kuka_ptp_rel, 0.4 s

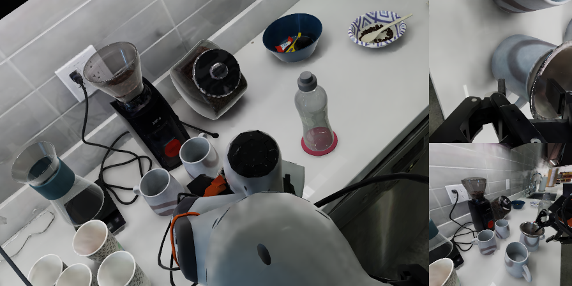R joints 29 -14 6 -159 22 169 61, 400 267 105, 31 30 -90, 63 64 43, 50. Camera -1 -1 846, 54 39 -75, 23 -92 -31

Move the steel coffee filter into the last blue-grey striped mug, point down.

PTP_REL {A1 0.11, A2 0.11, A3 -0.05, A4 -0.06, A5 0.24, A6 0.17, A7 -0.15}
GRIP(50.2)
